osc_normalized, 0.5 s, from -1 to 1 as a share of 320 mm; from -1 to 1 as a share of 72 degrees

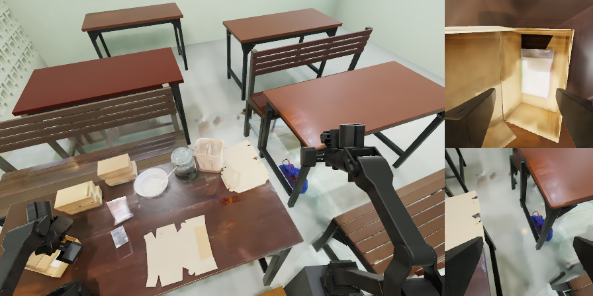R 354 -407 275, 76 -1 -65, -2 -100 -1, 86. L 164 532 83, 12 42 -90, -27 -86 -44, 56. Camera -111 -55 854, 67 -2 -75, -6 -100 -3

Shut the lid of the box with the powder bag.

[0.000, 0.000, 0.000, 0.000, 0.000, 0.000, -1.00, -0.004, -0.007, 0.015, 0.000, 0.000, 0.000, -0.32]
